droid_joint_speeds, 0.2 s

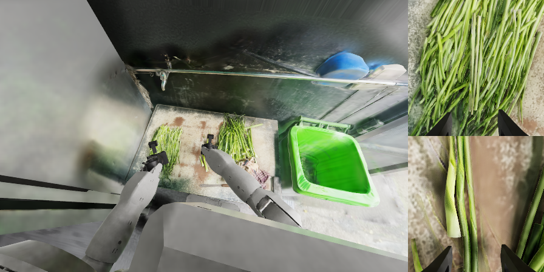R joints -17 -3 57 61 -66 -31 -49, 470 116 21, 34 3 -94, 10 -99 1, 41. L joints -35 20 4 -112 54 35 -42, 323 386 150, 45 26 -85, 49 -87 0, 39. Torso joints -108. Base. Head 13 66. Camera 140 75 943, 42 10 -90, 22 -97 0

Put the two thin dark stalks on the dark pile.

[0.01, 0.02, 0.01, -0.05, 0.00, 0.00, 0.05, 0.53, 0.00, 0.00, 0.00, 0.00, 0.00, 0.00, 0.00, 0.56, 0.000, 0.000, 0.000, 0.00, 0.00, 0.00]
